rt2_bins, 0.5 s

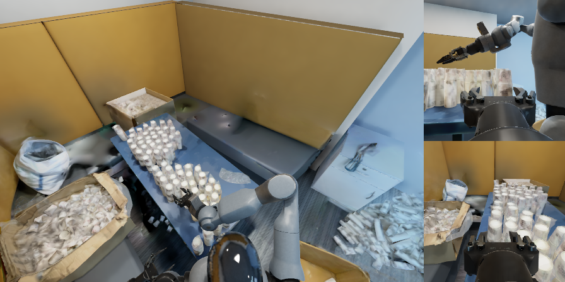R 437 250 207, 65 63 -43, 70 -72 1, 52. L 138 256 128, 61 -79 10, -79 -61 0, 82. Camera -43 57 1143, 68 -1 -73, 0 -100 0

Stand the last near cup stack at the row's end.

0 129 138 127 130 127 126 124 128 128 128 128 128 128 52
